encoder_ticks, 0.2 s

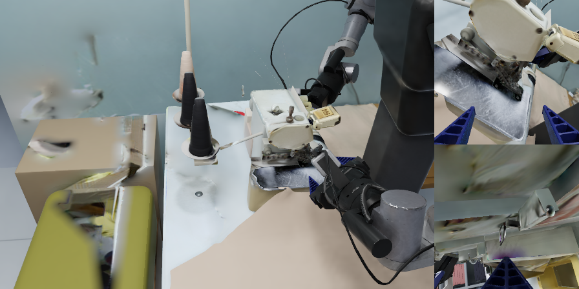R joints -4 -61 62 -112 -33 -21 -10, 229 -50 99, 55 80 -26, -11 -24 -96, 0. L joints 15 35 25 -102 113 92 145, 226 227 186, 26 -92 -29, -74 -38 55, 70. Camera 438 896 772, 4 -79 -62, -100 -5 0
2005,1349,2752,775,1671,1809,1929,0,2223,2443,2332,886,3330,3099,3696,70

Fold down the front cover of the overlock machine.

1992,1375,2753,786,1671,1824,1929,0,2223,2443,2332,886,3330,3099,3696,70
